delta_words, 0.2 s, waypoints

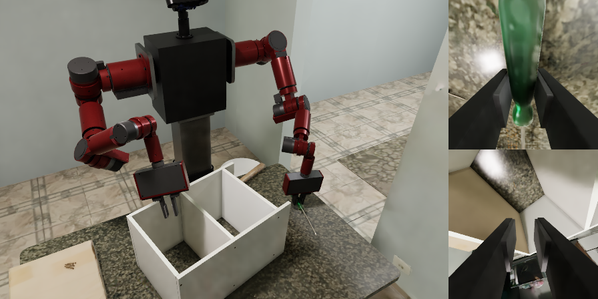R -165 748 754, 22 89 -39, 98 -20 9, 21. L 315 999 1073, -5 100 5, 98 4 21, 22. Camera 1039, 0 56 83, 100 0 0

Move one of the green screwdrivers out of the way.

R right 0 tipaway 0 close 1 L right 1 up 22 near 1 tipaway 0 close 22
